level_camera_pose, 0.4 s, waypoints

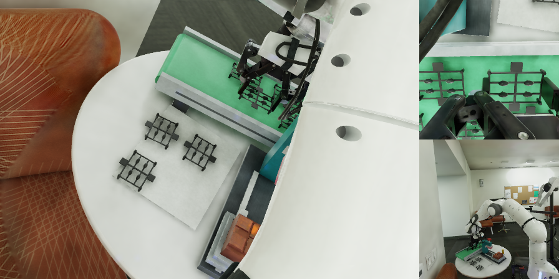R 368 624 729, 0 100 -1, -96 0 26, 62. Camera 702, 30 69 66, 92 -40 0
R592656432500600499404500526062

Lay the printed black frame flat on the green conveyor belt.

R591659434501600500403501525021
